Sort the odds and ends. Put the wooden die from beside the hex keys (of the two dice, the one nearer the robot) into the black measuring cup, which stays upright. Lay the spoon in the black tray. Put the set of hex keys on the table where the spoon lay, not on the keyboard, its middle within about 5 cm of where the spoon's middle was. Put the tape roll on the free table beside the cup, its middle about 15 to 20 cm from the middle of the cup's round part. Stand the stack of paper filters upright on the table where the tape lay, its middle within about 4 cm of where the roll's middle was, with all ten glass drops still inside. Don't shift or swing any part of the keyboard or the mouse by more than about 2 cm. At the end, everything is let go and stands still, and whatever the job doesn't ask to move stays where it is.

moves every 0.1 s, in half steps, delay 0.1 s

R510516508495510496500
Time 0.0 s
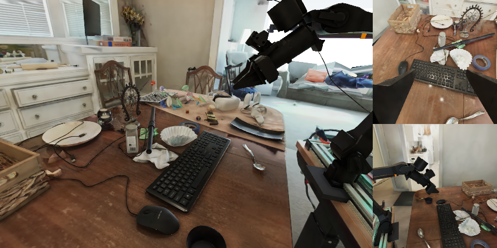C524 R536525379427566516523502597086

R521530515490518492500
R537556528480532484494
R549570535475542480494
R556582540472550478493
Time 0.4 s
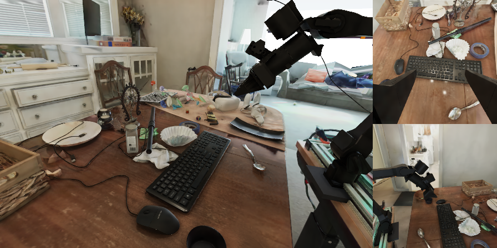C524 R543535384438575521542510590077

R559588540470554476500
R561588544468554476492
R560588542468554476500
R560590542469554474493
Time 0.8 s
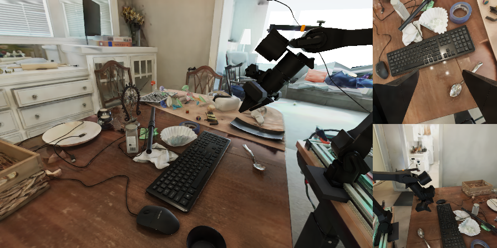C524 R555552393461589523575516564070

R561588539470554476500
R561588539469554477493
R559588540469554477500
R554582536472548478494
